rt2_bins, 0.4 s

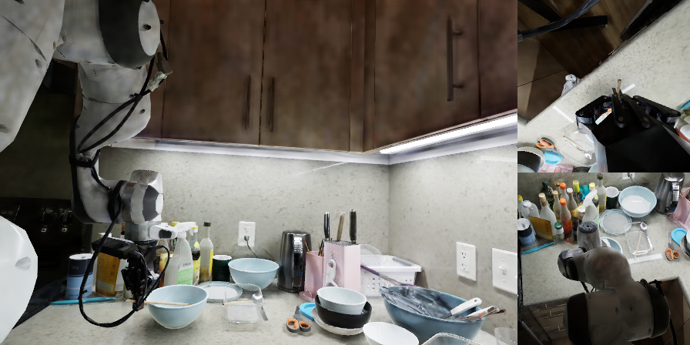R 502 241 100, 1 0 -100, 15 99 0, 6. Camera -55 -310 404, 92 38 8, 38 -93 5

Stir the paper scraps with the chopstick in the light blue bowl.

0 128 128 130 128 128 128 254
